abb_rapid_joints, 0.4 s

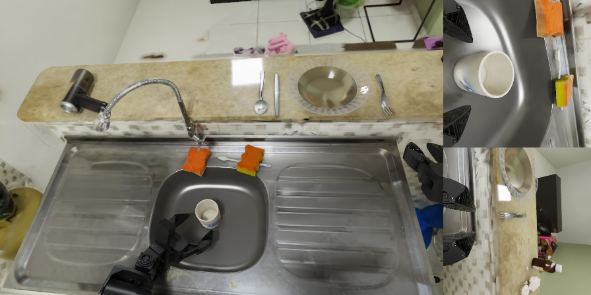R joints -24 -40 -12 -124 -95 72 -57, 556 -330 397, 88 -4 -48, -5 -100 0, 30. L joints 11 23 -1 -107 9 30 -25, 477 214 60, 74 -43 -53, -50 -87 0, 91. Camera 176 1 979, 54 16 -83, 9 -99 -13
T_ROB_R: MoveAbsJ [-23.6,-39.7,-11.8,-124.3,-94.6,72.0,-57.4], vmax, fine, tool0;
T_ROB_R: g_MoveTo 30.1;
T_ROB_L: MoveAbsJ [11.5,22.6,-0.7,-107.0,8.7,29.5,-25.1], vmax, fine, tool0;
T_ROB_L: g_MoveTo 91.5;

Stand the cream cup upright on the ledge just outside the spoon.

T_ROB_R: g_MoveTo 30.2;
T_ROB_L: MoveAbsJ [3.5,20.6,-5.2,-99.8,6.8,30.2,-24.1], vmax, fine, tool0;
T_ROB_L: g_MoveTo 88.9;
